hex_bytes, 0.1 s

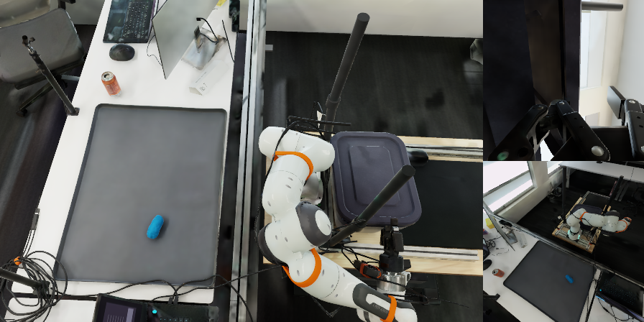R 499 1174 377, 2 -39 92, -2 -92 -39, 50. Camera 1454, 0 89 45, 100 0 0

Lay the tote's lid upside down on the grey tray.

8008008008048098096CB
